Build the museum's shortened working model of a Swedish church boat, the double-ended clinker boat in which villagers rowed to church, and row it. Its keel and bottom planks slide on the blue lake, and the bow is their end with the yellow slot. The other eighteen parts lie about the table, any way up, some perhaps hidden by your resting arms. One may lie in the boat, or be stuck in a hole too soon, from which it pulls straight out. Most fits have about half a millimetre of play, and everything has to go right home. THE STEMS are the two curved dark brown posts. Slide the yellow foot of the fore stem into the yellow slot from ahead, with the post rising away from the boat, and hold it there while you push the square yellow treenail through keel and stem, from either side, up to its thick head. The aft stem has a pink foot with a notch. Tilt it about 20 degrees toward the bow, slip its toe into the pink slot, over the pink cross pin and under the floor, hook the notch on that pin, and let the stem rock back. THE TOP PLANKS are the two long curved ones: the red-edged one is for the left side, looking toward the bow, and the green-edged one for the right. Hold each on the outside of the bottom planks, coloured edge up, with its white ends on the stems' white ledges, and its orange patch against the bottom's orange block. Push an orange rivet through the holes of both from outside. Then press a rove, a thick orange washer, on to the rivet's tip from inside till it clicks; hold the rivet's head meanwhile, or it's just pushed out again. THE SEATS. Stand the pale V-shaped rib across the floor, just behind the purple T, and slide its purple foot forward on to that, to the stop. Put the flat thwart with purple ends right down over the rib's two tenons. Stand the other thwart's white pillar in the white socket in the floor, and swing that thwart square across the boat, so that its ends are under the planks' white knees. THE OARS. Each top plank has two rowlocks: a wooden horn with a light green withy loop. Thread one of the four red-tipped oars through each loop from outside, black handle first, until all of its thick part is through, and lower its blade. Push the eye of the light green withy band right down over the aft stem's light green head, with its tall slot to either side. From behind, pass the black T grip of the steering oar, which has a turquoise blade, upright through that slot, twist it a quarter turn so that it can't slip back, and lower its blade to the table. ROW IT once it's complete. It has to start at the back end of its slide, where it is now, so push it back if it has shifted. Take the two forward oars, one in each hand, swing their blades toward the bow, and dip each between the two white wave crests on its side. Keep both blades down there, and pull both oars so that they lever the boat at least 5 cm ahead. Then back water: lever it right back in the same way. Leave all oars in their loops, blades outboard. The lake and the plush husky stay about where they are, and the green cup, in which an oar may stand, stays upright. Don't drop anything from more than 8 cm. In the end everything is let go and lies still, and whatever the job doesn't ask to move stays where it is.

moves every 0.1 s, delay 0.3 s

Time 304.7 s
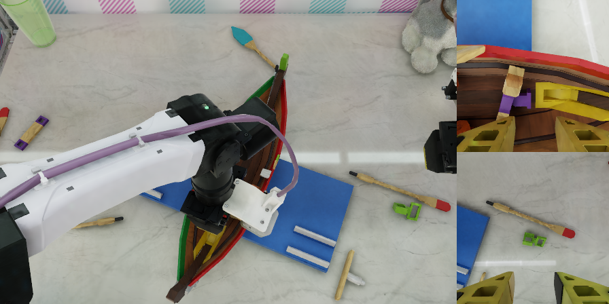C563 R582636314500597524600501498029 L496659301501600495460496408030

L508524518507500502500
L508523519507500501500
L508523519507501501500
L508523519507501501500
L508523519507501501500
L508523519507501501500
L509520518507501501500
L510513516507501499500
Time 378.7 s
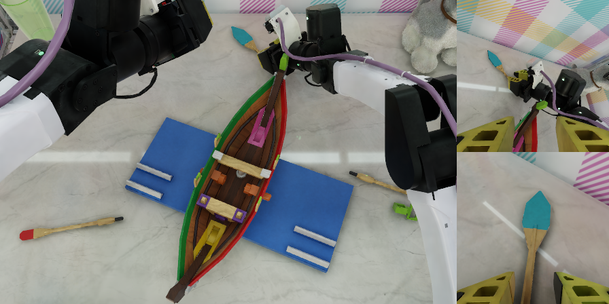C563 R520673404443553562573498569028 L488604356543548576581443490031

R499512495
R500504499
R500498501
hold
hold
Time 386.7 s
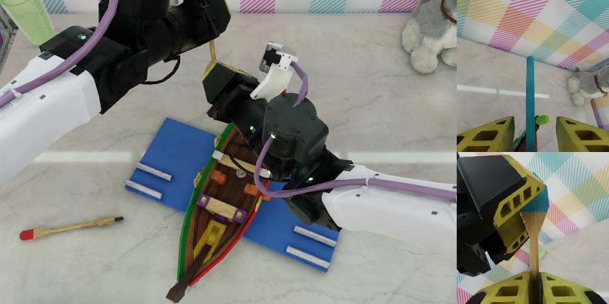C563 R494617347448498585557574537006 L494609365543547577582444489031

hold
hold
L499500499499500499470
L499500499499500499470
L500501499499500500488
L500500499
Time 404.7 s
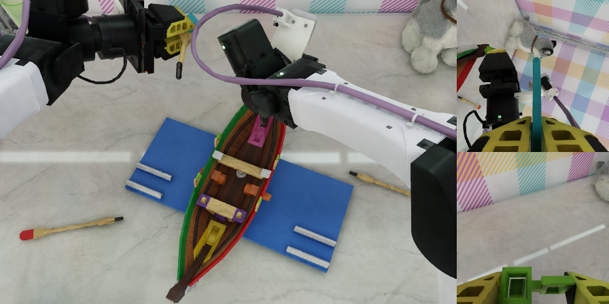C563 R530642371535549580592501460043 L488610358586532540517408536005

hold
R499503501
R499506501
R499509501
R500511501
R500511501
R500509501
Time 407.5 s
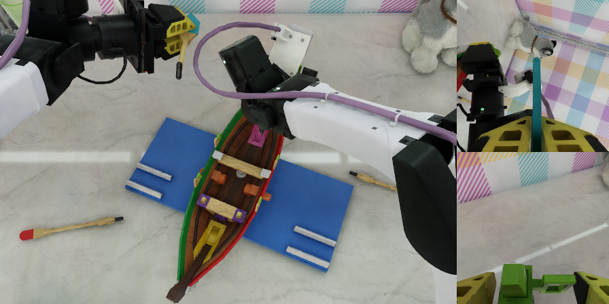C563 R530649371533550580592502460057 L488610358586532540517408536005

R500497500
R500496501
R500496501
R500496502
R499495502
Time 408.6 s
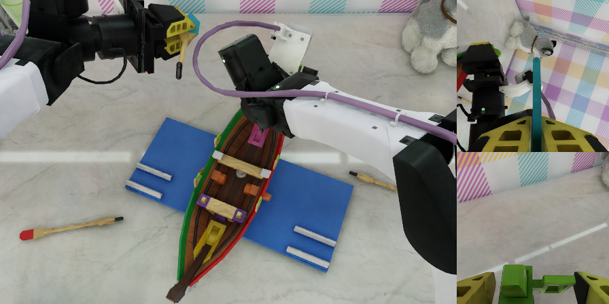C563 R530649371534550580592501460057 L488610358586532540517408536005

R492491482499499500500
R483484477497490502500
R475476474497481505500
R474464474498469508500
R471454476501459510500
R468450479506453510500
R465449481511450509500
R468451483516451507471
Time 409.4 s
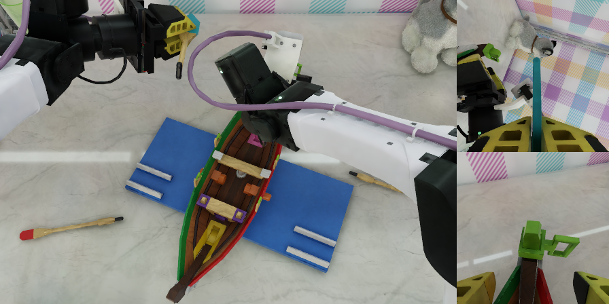C563 R524646363519556581597500477057 L488610358586532540517408536005

R469452483520451506471
R469451482525452505485
R469447481529453504500
R470445480534455504500
R471443479537456503500
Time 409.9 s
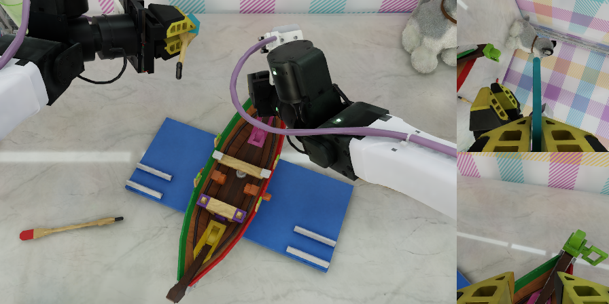C563 R517636357476552582597504525029 L488610358586532540517408536005

R474444477540458503500
R476445476542460502500
R478446475544462502500
R478450474545463501500
R479458474546465500500
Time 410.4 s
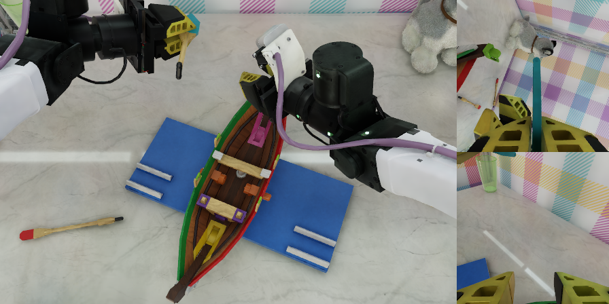C563 R509626353436529571571487569028 L488610358586532540517408536005

R480469474545467499500
R481473475545469498500
R482470476546470499500
R482465479547472500500
R482465481548474501500
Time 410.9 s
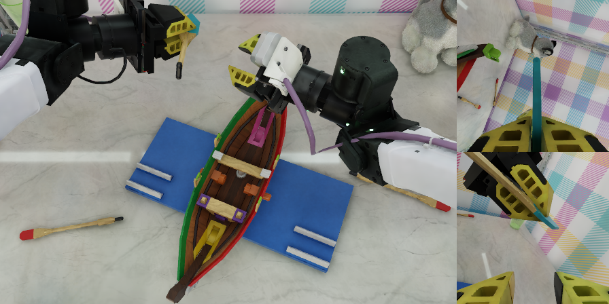C563 R502615349413504550542452577028 L488610358586532540517408536005

R483472482543477501500
R485479484538480501500
R488485486530484501500
R490488488524487501500
R492491489517490501500
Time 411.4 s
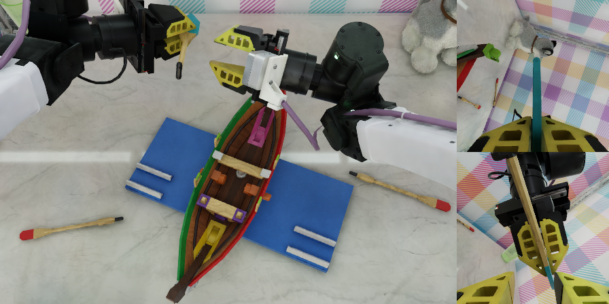C563 R494608347403490523521419555028 L488610358586532540517408536005

R493494490512492500500
R496496491508494500500
R498497492506495500500
R499499492504495500500
R499500492503496500500
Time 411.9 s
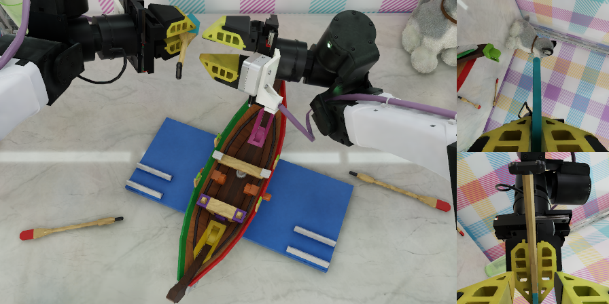C563 R490605346401487511516409538028 L488610358586532540517408536005

R499499492503496500500
R499499492503496500500
R499499493503496500500
R499499495502497501500
R499500497
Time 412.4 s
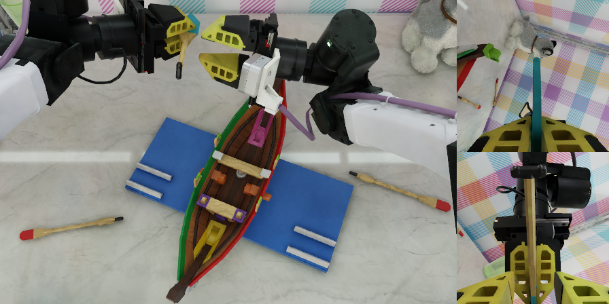C563 R490605346401487509516408536028 L488610358586532540517408536005

hold
hold
hold
hold
hold
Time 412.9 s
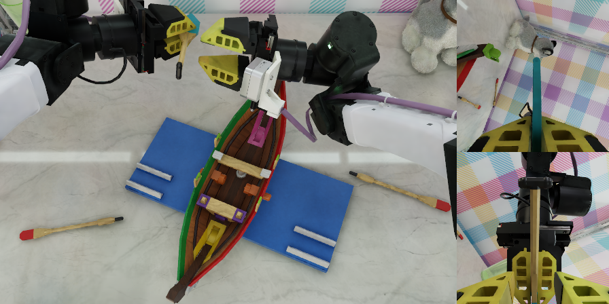C563 R490604344401486506515407534028 L488610358586532540517408536005

R494500501
R489500503
R487500504499502500500
R488501506498503499500
R493502507497504499500
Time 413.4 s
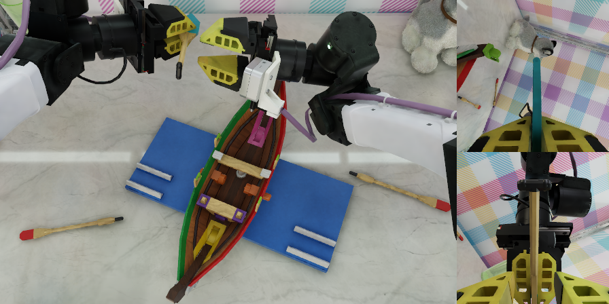C563 R489604344401486505515407534028 L488610358586532540517408536005

R494502509498504499500
R493502509499504499500
R491502508499504499500
R491501507499504499500
R494502508499504499500
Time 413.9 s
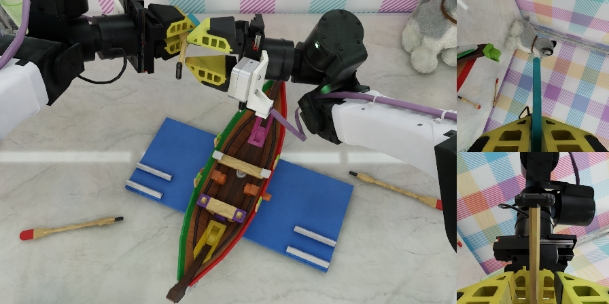C563 R485603343401485502515407534028 L488610358586532540517408536005

R497503509499504499500
R499504510498505499500
R500505510498505499500
R500504509498505499500
R500504509499504499500
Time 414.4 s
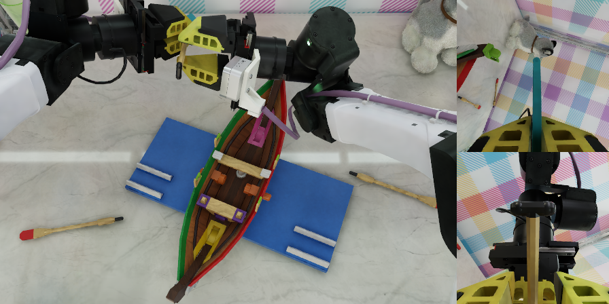C563 R483602342401485501514407534028 L488610358586532540517408536005

R500504508499504499500
R500502506
R500501503
hold
hold
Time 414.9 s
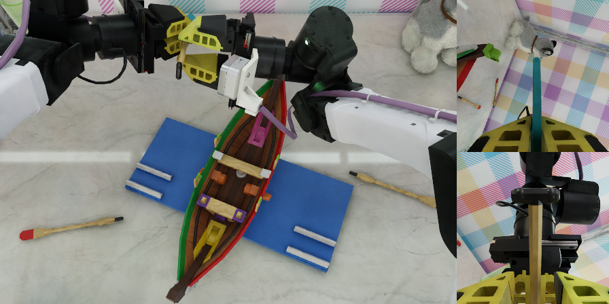C563 R483603344401486504515407535028 L488610358586532540517408536005

hold
hold
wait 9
R501499499500499501471
R500499499500499501471
R500499499500499501490
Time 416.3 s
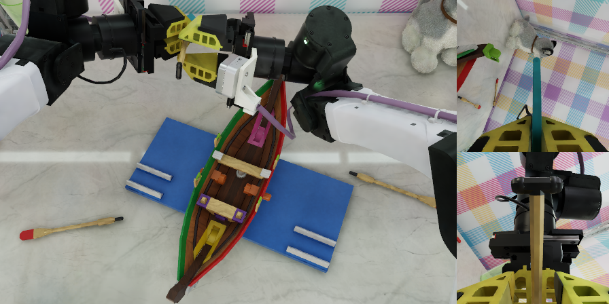C563 R483604345401486506515407535028 L488610358586532540517408536005

R501499499500499501494
R501499499500499501494
R500499499500499500494
hold
hold
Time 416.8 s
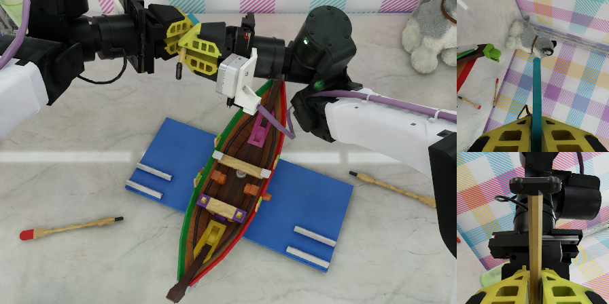C563 R483604345401486506515408535006 L488610358586532540517408536005

hold
hold
L500500500500500500515
L500500500500500500515
L500500500500500500511
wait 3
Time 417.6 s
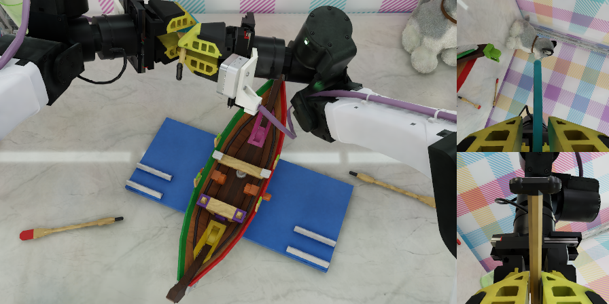C563 R483603344401486505515408535006 L488610358586532540517408536018

L495499496500501500500
L491498493
L491498492499502501500
L489496489
L490493488501503500500
L491490487502503500500
L492491488502503500500
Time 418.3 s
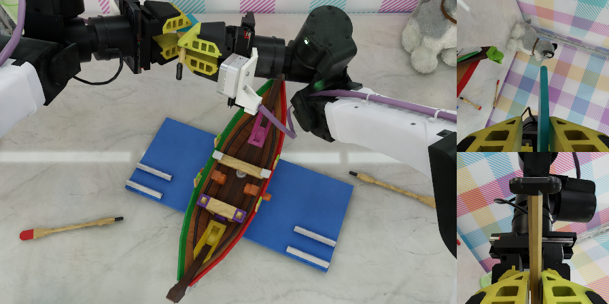C563 R483603344401486505515408535006 L486611358586533540517409537019

L493493488501503500500
L493495489501503500500
L492495489501503500500
L494495490501503499500
L496495490501503499500
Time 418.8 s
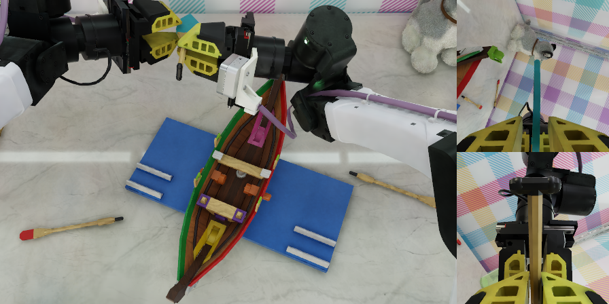C563 R483603344401486505515408535006 L482609357585533541517409537019

L499496491501504500500
L500496491501504500500
L500496492501504500500
L500495493501503499500
L500495494502503499500
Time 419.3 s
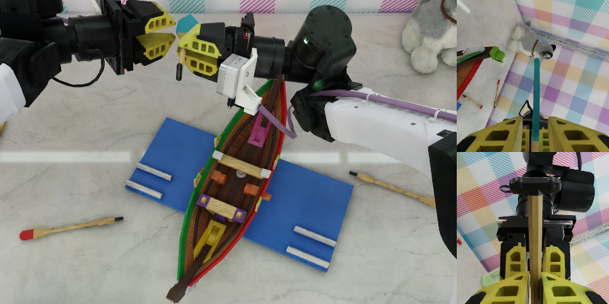C563 R483604344401486505514408535006 L480609356585533542517409538019

L500495495
L500499497
L500502499
L500504500
L499503501
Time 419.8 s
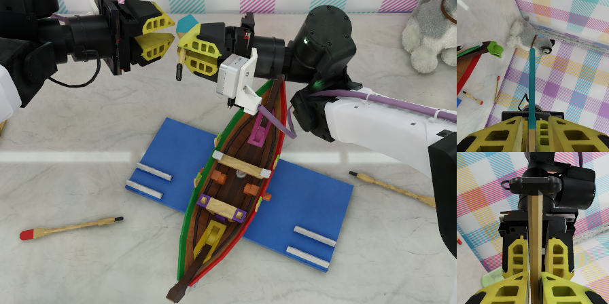C563 R483604344401486505514408535006 L480607355586531540517408536019

L499502501
L500501501
L500501501
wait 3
R509495508498502499494 L500502501500499501500
R518491515495504497494 L499504501500499503500
R535495528494506497494 L497502500505498509500
R552499539495508497494 L496500500511497516500
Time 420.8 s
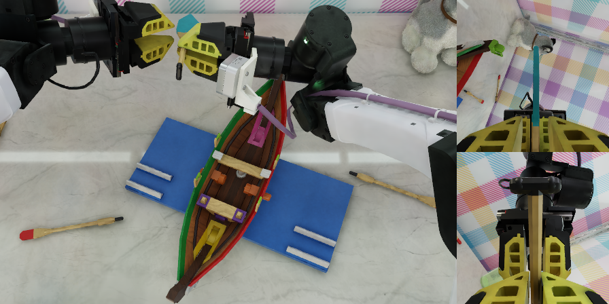C563 R483604345401486505515408535006 L480608354586532539517408536019

R561508544496508498494 L502501501519495525500
R561516542495506498494 L509498502527495532500
R555531539494504498494 L524501501531497537500
R551545539492503498494 L529507503533497539500
R549554538492502498494 L532516506532497541500
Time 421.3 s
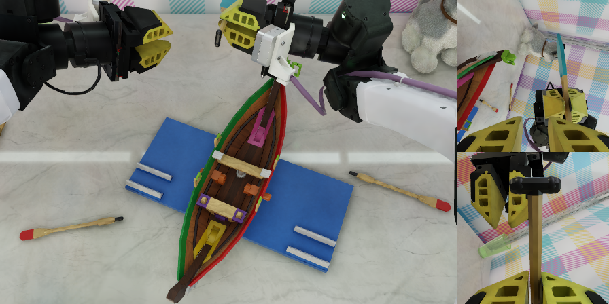C563 R500604360403490520518409537006 L480610354581540543530409527019

R549555537493502499494 L532522508532496541500
R546555533495502499494 L533528511531497541500
R543557530496502500494 L535534515530497542500
R534560523497501500494 L537541519529498542500
R527562518497501500494 L539542520528498543500
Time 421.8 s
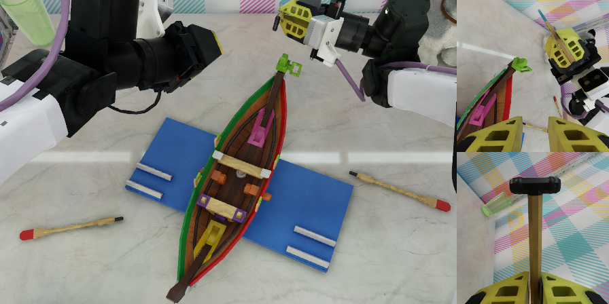C563 R523622380406494534521413544006 L497614348565552555567426490019

R516556508498500500494 L538535522528500539500
R509547502499499500494 L538525525528500536500
R504532498500498501494 L531514527525500528500
R502522496500497501494 L526508527521499523500
R502512495501497501494 L517503523516498515500
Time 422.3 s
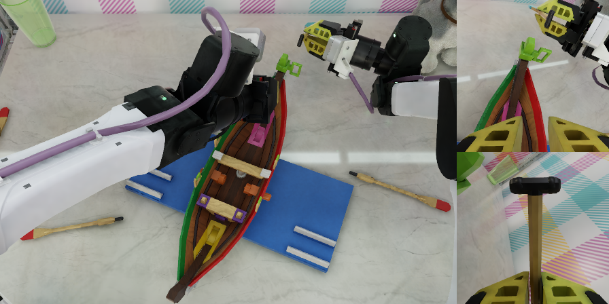C563 R536647391409498542525416548006 L516634347543562566590473466019

R502507495501497500494 L512501521512497509500
R502505495500497500494 L508498515508497505500
R502505495500497500494 L507497512506496502500
R502505495500497500494 L506495510506496501500
R502505495500497500494 L505496509505496501500
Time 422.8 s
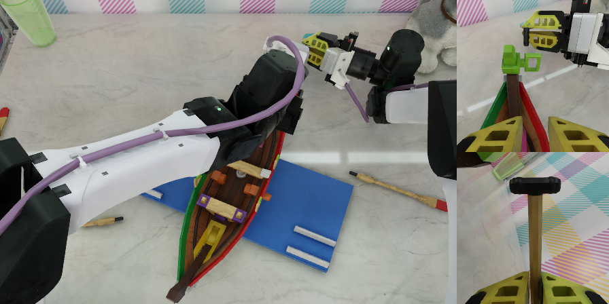C563 R536653391409498542525416549006 L524640352533559574591501458019

R502505495 L505497508505496501500
R501505496 L506498508504496500500
R500504497 L505498506504497500500
R499502498 L502499504502498500500
L500499503
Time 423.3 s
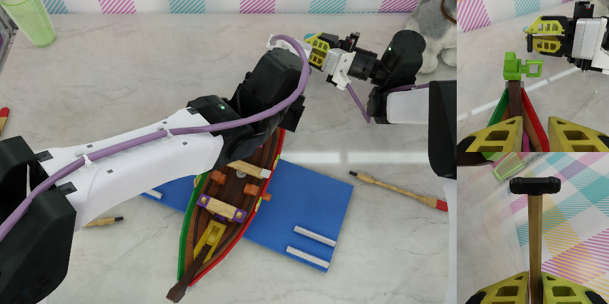C563 R537654391409497541524416548006 L525640353532557575591504459019

L500498502
hold
hold
hold
hold
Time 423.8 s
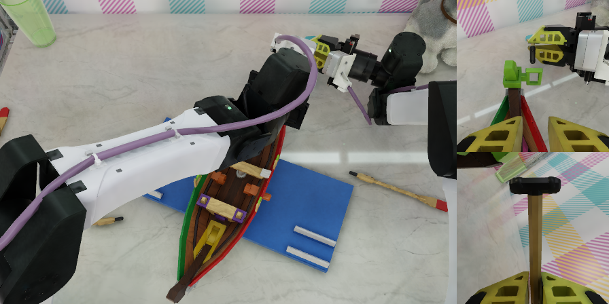C563 R537655390408497540524416549006 L526639354530555578592505461019

hold
R498499497500500501494
R496498494
R495498491501500502494
R495500491
R495502490499500501494
R495504490498500501494
R494506489497500501494
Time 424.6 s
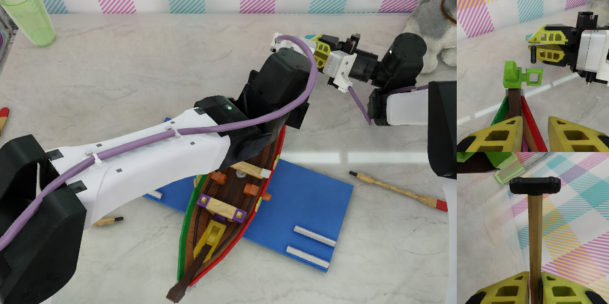C563 R537654389408496540524416548006 L526639354530555578592505461019

R494503490
R494501492
R494500494
R494498495
R494498495
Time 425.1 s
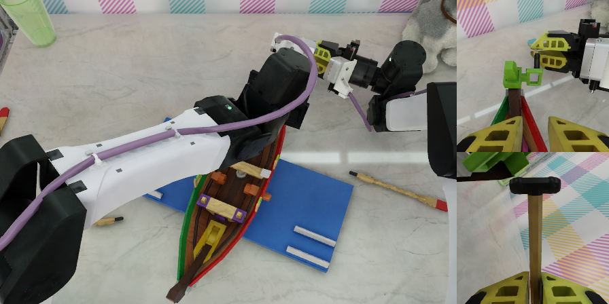C563 R537655387408496540525417549006 L526639354530555578592505461019

R494497497
R497494500
R500492502
R502492502
R502492502
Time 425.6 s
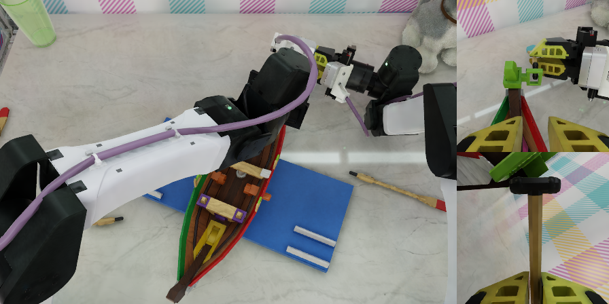C563 R535657385408496538525418551006 L526639354530555578592505461019

R502492502
R502491502
R501493501
R501496501
hold
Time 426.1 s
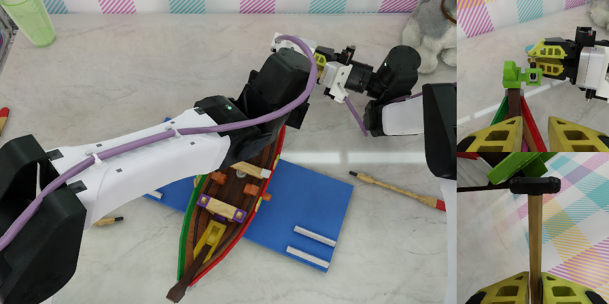C563 R535657385408496539525418551006 L526639354530555578592505461019

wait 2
R500501498
R499500497
R499501495
R498499495
R498499495
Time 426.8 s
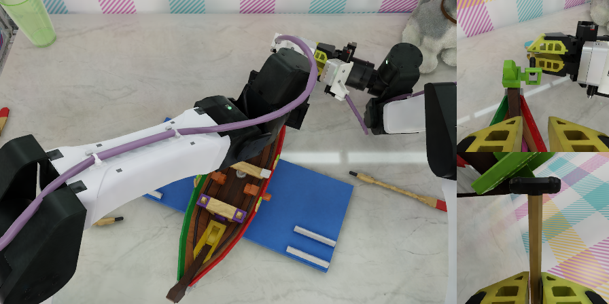C563 R535655386408495540526417550006 L526639354530555577592505460019

R497499495
R497500496
R497500497
R497499498
R497499498
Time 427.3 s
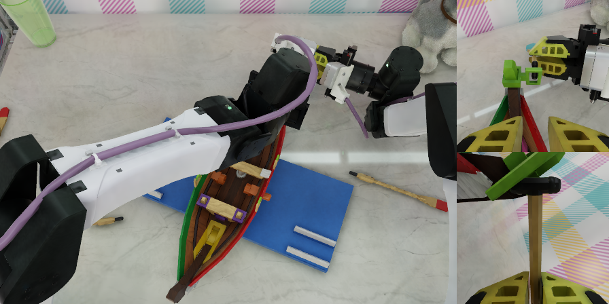C563 R535656384408496540526418550006 L526639354530555577592505460019

R497500498
R497500498
R498500499
hold
hold
hold
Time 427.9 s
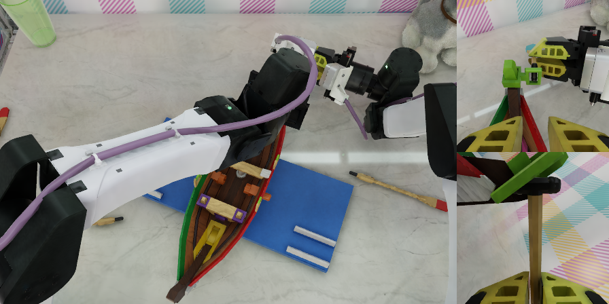C563 R535656384408496540526417550006 L526639354530555577592505460019

R499500498
R498501497
R498502496
R497503496
R497502495
R498501495
R498500496
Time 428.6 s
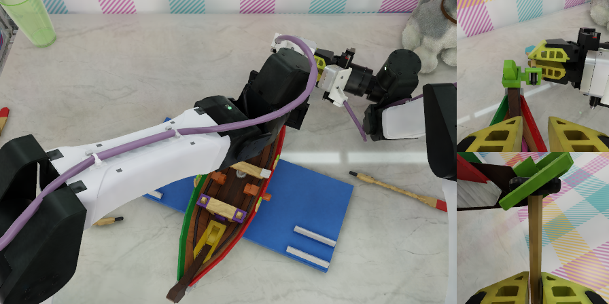C563 R534656383408496539526417550006 L526639354530555577592505460019

hold
hold
hold
hold
hold
